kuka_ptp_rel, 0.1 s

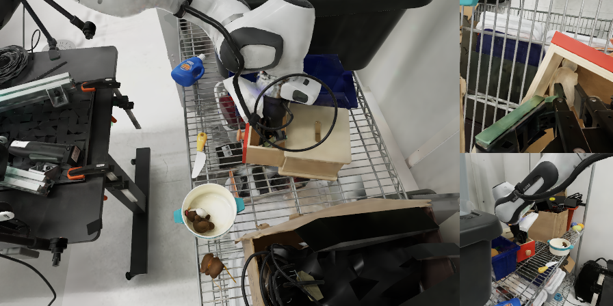R joints 1 69 -4 -56 -18 118 -5, 747 -80 54, -10 -32 -94, -26 92 -29, 15. Camera 640 -427 713, 2 45 -89, 100 -7 -1

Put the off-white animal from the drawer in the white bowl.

PTP_REL {A1 0.12, A2 -1.70, A3 0.05, A4 -1.21, A5 -0.01, A6 -0.55, A7 -0.09}
GRIP(0.0)
